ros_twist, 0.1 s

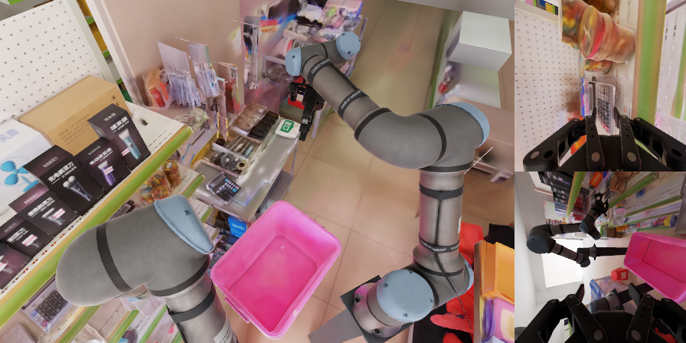R 518 -288 571, -60 64 -47, 33 -34 -88, 88. L 587 322 324, 66 50 -56, -44 -33 -83, 38. Camera 16 107 1186, 56 -26 -79, -42 -91 0

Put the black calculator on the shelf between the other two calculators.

right_twist: {linear: {x: 0.000, y: 0.000, z: 0.000}, angular: {x: 0.00, y: 0.00, z: 0.00}}
right_gripper: {position: 0.087}
left_twist: {linear: {x: -0.054, y: -0.037, z: 0.120}, angular: {x: -0.07, y: 0.05, z: 0.01}}
left_gripper: {position: 0.052}
